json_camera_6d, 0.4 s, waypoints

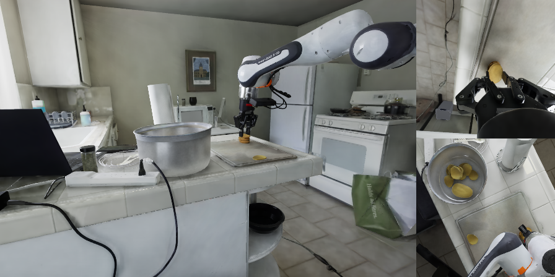R 174 -21 1014, -5 96 26, -80 12 -59, 42. Camera 243, -3 -98 -21
{"arm": {"position": [0.174, -0.021, 1.014], "rotation": [0.598, 0.237, -0.766, -0.800, 0.118, -0.588], "gripper": 0.042}}

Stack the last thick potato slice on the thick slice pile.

{"arm": {"position": [0.173, -0.021, 1.014], "rotation": [0.597, 0.238, -0.766, -0.801, 0.120, -0.587], "gripper": 0.054}}
